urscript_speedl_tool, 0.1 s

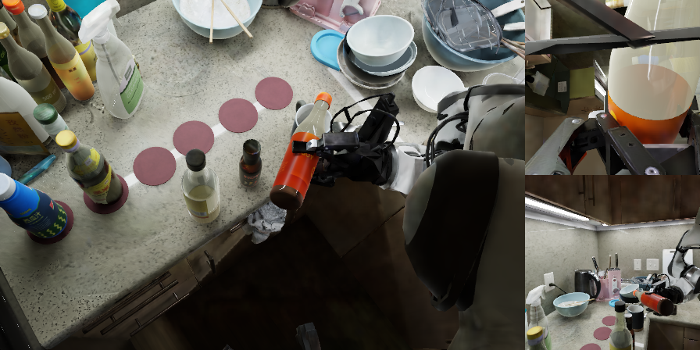R 100 643 298, -99 -11 2, -11 98 -16, 56. Camera 853, 7 92 38, 100 -7 0

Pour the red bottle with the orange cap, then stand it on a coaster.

speedl(in_tool([0.000, 0.000, 0.000, 0.00, 0.00, 0.00]), a=5)
rq_move(210)
